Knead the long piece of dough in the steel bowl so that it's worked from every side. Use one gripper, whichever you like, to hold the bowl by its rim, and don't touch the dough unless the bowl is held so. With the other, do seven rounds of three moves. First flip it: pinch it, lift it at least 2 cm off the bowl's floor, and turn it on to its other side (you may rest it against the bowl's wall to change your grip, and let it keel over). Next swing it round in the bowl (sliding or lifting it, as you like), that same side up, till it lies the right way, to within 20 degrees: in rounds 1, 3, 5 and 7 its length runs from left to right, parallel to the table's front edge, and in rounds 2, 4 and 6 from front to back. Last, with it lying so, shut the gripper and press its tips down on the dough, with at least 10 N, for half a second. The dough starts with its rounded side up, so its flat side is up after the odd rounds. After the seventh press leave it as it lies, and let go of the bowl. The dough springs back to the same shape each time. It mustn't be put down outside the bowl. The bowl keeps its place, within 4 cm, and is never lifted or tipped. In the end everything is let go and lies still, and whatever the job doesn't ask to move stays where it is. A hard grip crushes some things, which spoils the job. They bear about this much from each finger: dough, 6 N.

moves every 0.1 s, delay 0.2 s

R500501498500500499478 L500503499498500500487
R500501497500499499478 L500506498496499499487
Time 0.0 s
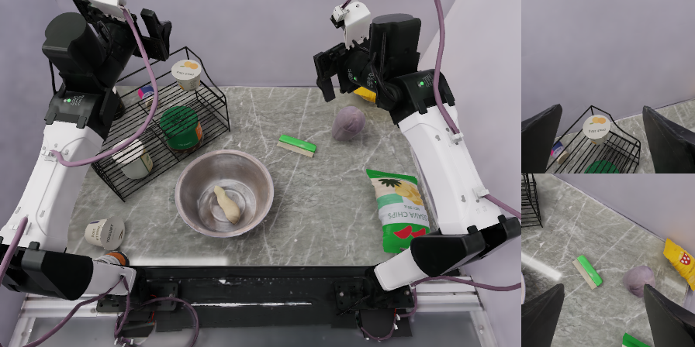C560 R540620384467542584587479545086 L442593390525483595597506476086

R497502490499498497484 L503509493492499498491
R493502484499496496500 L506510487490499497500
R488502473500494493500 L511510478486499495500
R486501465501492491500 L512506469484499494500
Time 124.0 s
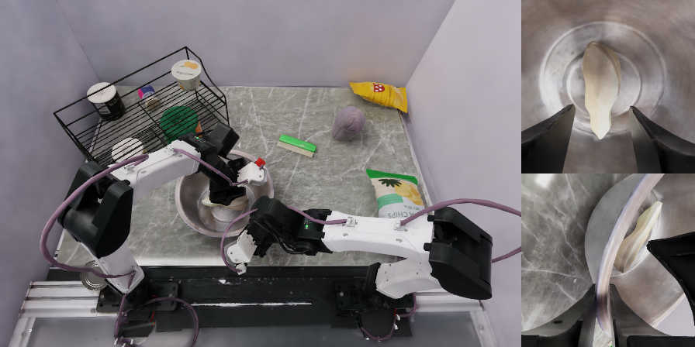C560 R494697322440576524447440560015 L479701346543590501505499400048

L501508501500501505480
L501509502500501506485
L501510502500501506500
L500509502499500507500
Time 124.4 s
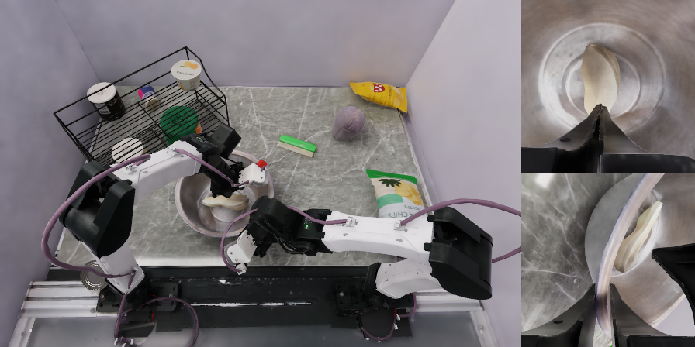C560 R494697322440576524447440560015 L480702346541591501503499400000

L500509501499500507500
L500509501499500506500
L499509500499500506500
L498509500499500505500
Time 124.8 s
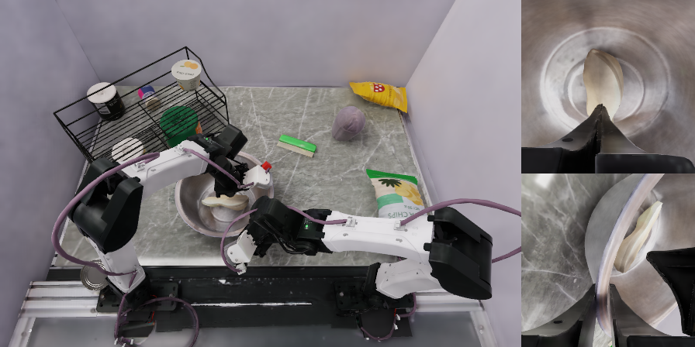C560 R494697322440576524447440560015 L481704347537593501502500400000

L499508502499499503500
L499512502500499502500
L500516503
L496524501501500501500
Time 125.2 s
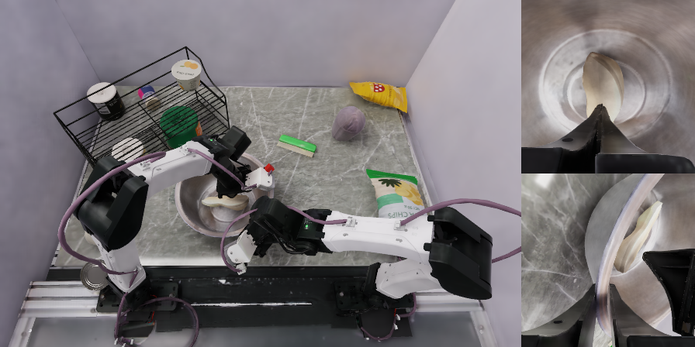C560 R494697322440576524447440560015 L482705347535594500501500400000

L491533497
L483541489
L479543487
L477542484498500503500
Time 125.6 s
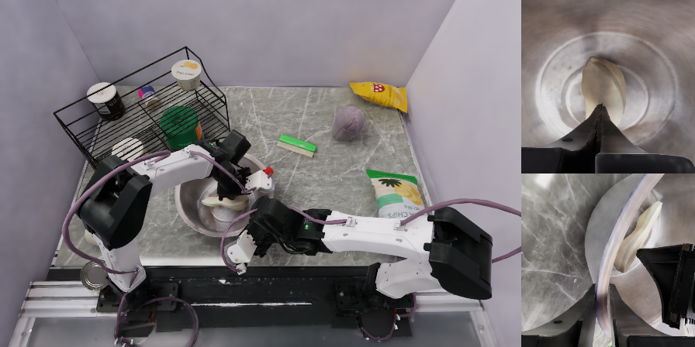C560 R494697322440576524447440560015 L481710346536593502501501400000

L472548480494500506500
L473548480491500508500
L473547480490500509500
L474545482490500510500
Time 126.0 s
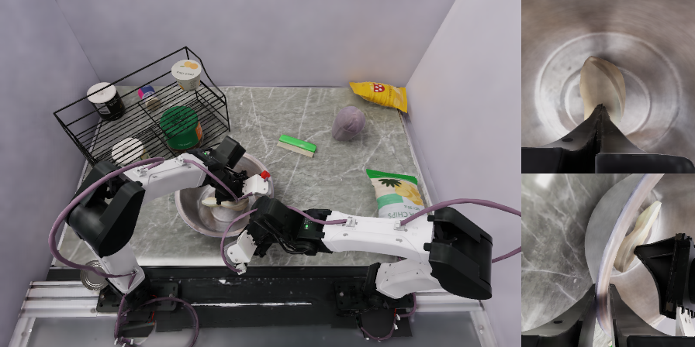C560 R494697322440576524447440560015 L481710346542590508502508400000

L474545481490500510500
L474545481490500511500
L474545481490500511500
L474545481490500511500
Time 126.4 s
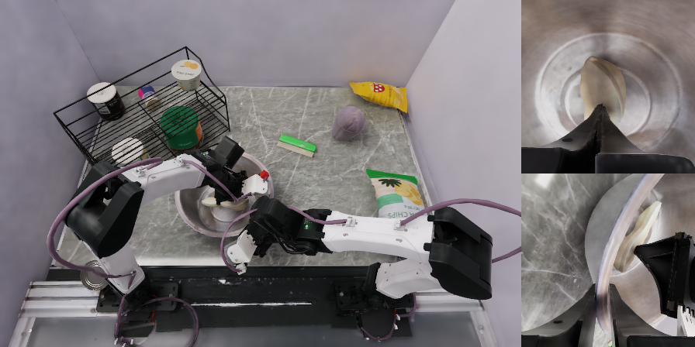C560 R494697322440576524447440560015 L481710346543590508502508400000

L474545481490500511500
L473543479489500512500
L473541477487500513500
L478529480486500513500
L482520481485500514500
L488506486486500512500
L494493490488501509500
L495484493492501503540
L497476497495501497540
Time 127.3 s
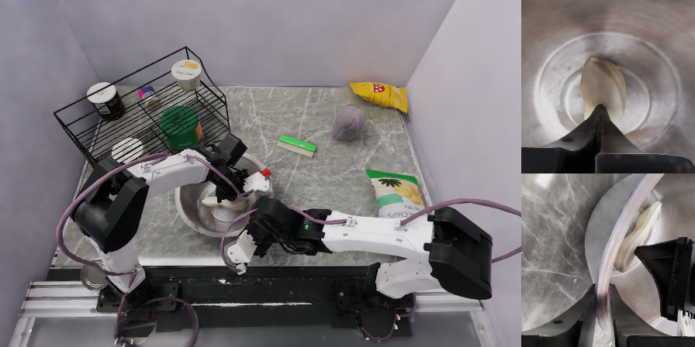C560 R494697322440576524447440560015 L481709347538592502502501400000

L495479497497500495540
L494480497498500493536
L494482500500500494532
L495485500501500495520
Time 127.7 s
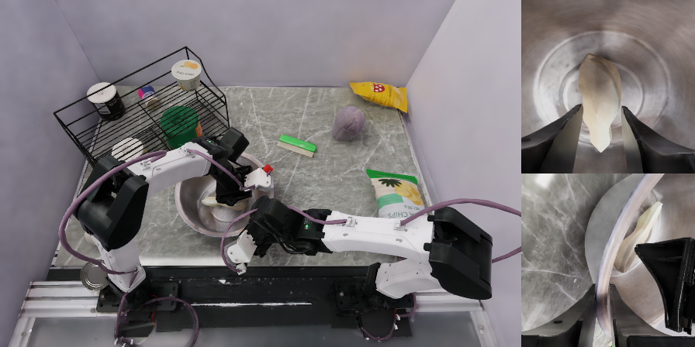C560 R494697322440576524447440560015 L481705346539592499502498400054

L497491498500501497500
L497494497
L497494497
L497494497
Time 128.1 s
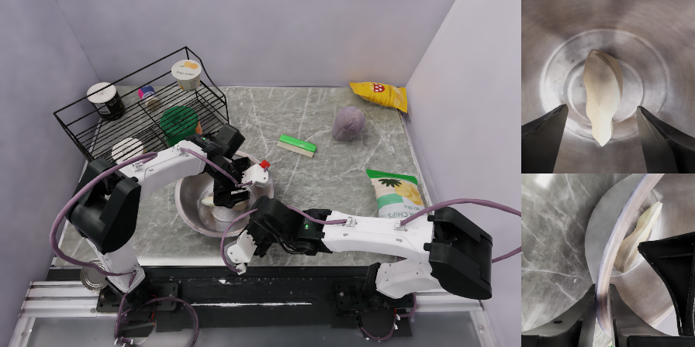C560 R494697322440576524447440560015 L481703347541591500503499400074

L496495498
L497496499
L498499499
L499501498
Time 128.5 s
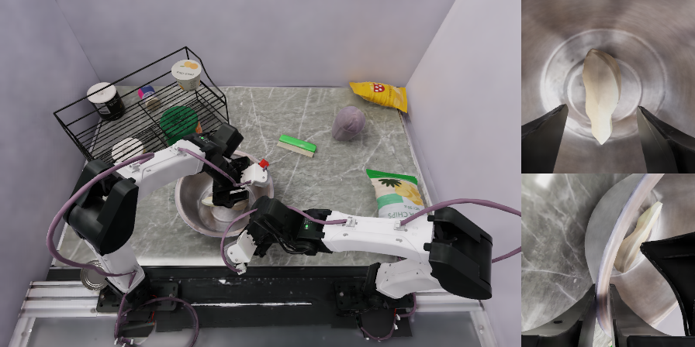C560 R494697322440576524447440560015 L480701347543590500502499400074

L499502498
L499502499
L499502499
L499502499
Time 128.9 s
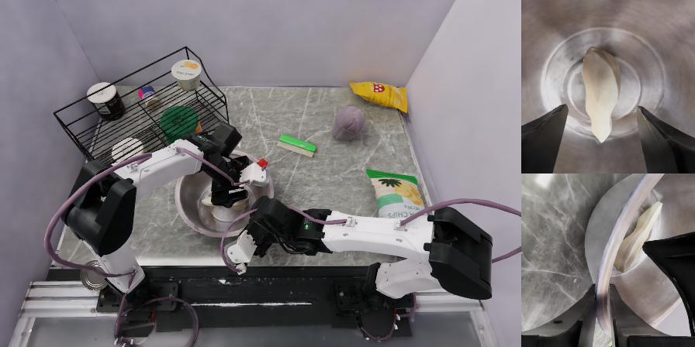C560 R494697322440576524447440560015 L480701346543590499502498400074

L500502499
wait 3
L501502501
L501502502501500499500
L502505503
L502508504
L503511507502501498500
L504515508503501498500
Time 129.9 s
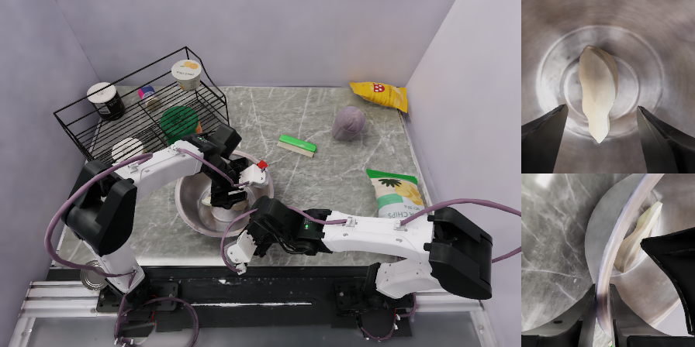C560 R494697322440576524447440560015 L480702346542591498502498400074

L503521507
L503526507
L503528507501500499495
L503528507500500500495
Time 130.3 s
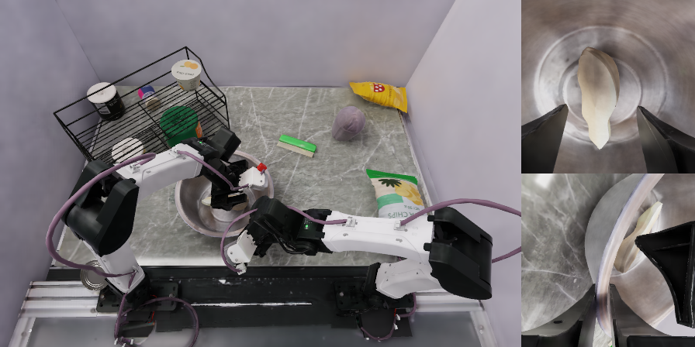C560 R494697322440576524447440560015 L480706346543590500501499400074

L502526506500500500495
L501523505500500500495
L501519504500500500495
L500516504499500500495
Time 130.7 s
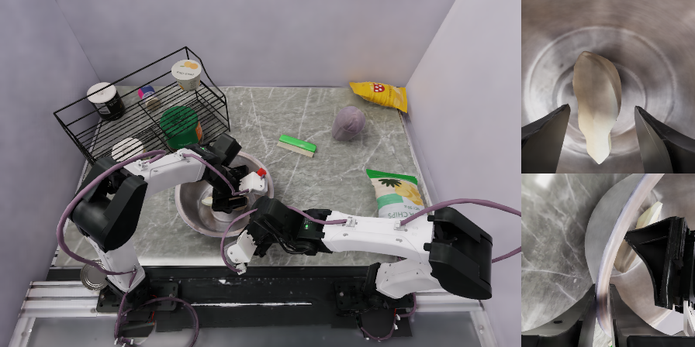C560 R494697322440576524447440560015 L480712345543590499501499400068

L501513504499500500495
L500511504499500500495
L501510503499501500495
L501510502499501501495
